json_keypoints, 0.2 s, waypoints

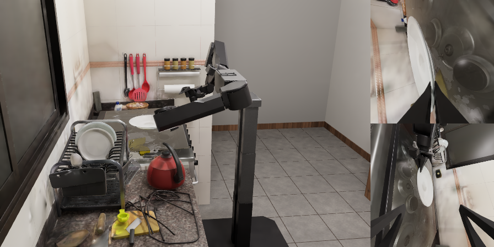R 316 -389 187, 75 64 -17, 29 -9 95, 99. L 460 -210 92, 64 -60 -48, -35 33 -88, 4. Base. Camera 529 1860 858, -9 -93 -34, -100 10 0
{"right": {"points": [226.3, -465.6, 207.9, 298.8, -383.6, 130.7, 333.8, -394.3, 243.8]}, "left": {"points": [383.0, -137.3, 149.1, 455.4, -205.7, 81.0, 464.0, -213.6, 102.3]}, "base": [0.0, 0.0, 0.000]}

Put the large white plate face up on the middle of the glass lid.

{"right": {"points": [225.9, -465.4, 209.3, 298.3, -384.8, 130.1, 333.9, -393.9, 244.4]}, "left": {"points": [383.9, -136.8, 149.7, 453.3, -203.6, 75.8, 466.2, -215.9, 108.3]}}
